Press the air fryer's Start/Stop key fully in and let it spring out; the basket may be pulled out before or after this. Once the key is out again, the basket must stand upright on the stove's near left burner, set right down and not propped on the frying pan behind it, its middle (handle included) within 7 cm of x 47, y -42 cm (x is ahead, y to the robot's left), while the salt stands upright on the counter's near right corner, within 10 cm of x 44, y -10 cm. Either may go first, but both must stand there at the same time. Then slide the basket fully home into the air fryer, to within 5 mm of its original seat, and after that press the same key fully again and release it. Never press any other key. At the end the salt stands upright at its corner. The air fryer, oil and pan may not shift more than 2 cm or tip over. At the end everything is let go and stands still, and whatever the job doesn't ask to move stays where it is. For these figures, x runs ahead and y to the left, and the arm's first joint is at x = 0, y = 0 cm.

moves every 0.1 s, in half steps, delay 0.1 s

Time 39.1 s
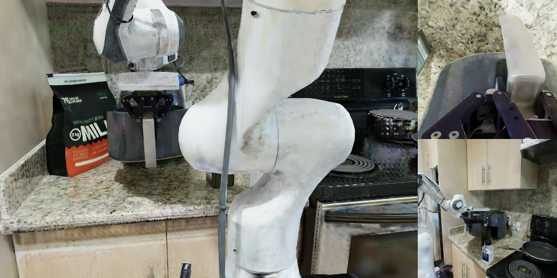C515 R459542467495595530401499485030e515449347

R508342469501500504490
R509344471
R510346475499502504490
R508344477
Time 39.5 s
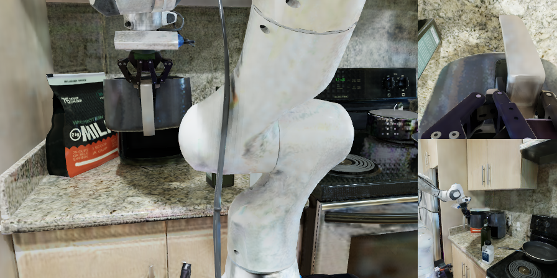C515 R459519464494595531401499485030e518451337

R511344480497506503490
R514342482497506503490
R543350489497508503490
R569360494498510501490
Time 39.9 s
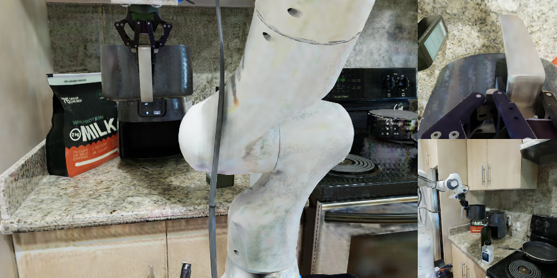C515 R460500461494595531401498486030e520452334

R594394504498510501490
R608426511499510498490
R613452514499510496490
R586474512499508496490
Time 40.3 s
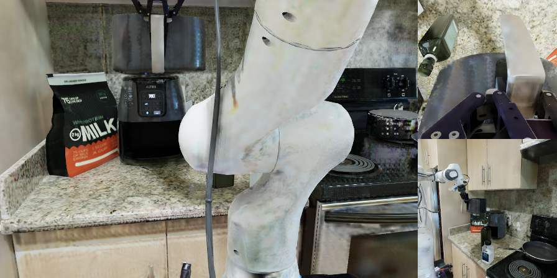C515 R473483460493595531401496490030e521453332

R584484513499506496490
R588488512499506496490
R601490513499506496490
R586494511
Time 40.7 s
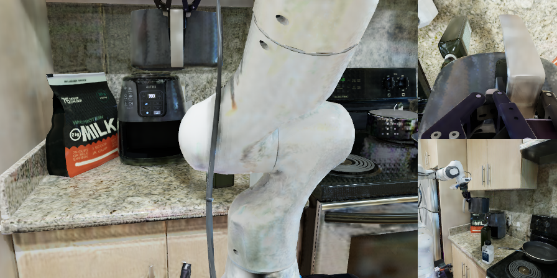C515 R483481461494595530400496492030e522454331

R590496511
R593500508501504498490
R604504510501506498490
R584506507
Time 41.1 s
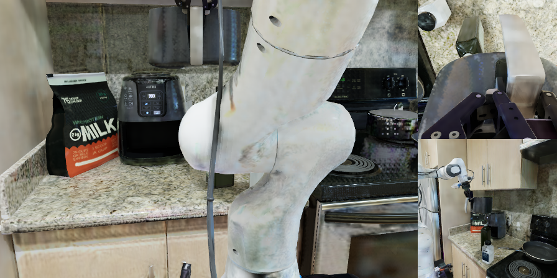C515 R494480462495595531400496494030e523454330

R589506508499506498490
R589506508
R600506509499504498490
R581504508
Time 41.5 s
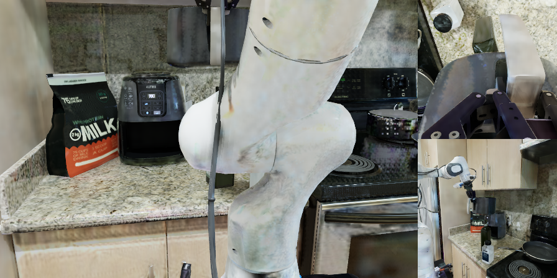C515 R507480462495595531400496496030e524455328

R584506507499504498490
R586506506499504498490
R597508507499506496490
R578508506
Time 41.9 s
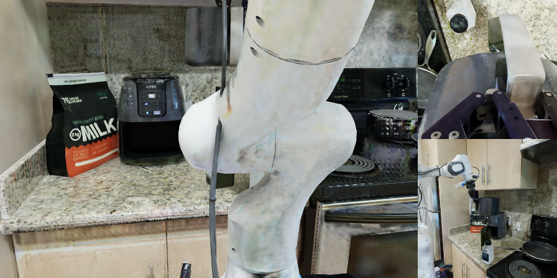C515 R518480463496595531400496497030e524455328

R581510508
R583512509499504498490
R592514513
R576514513
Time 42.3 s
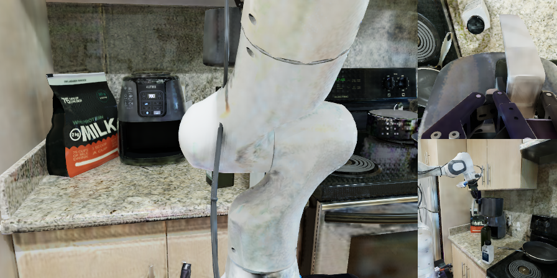C515 R531480463497595531400497500030e525455328

R579516516499504498490
R580520520
R592524525499504498490
R574522528
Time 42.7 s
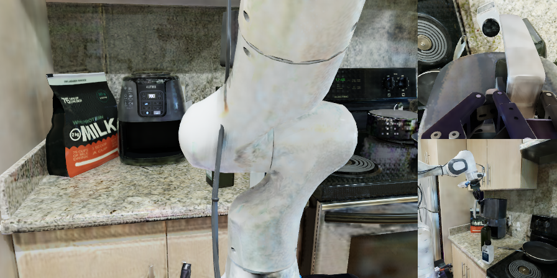C515 R543482462497595530400496501030e526455328

R579524531501504498490
R581526534501504498490
R590528534501504498490
R573524533
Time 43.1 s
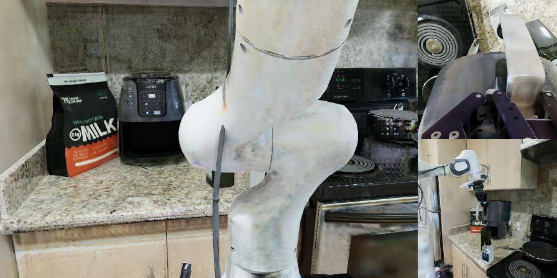C515 R554485462497595530400496503030e526454330

R575528534501504498490
R578530535501504498490
R588534535503504495490
R571528533
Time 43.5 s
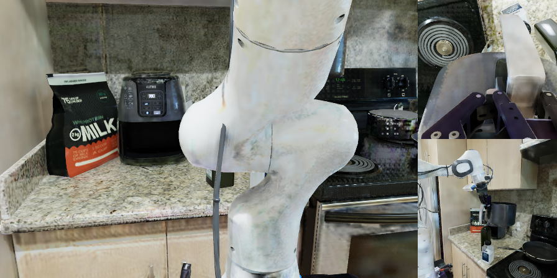C515 R565489463497595530400496505030e527453332

R575532532501504496490
R575534532
R585540533501504498490
R570532531
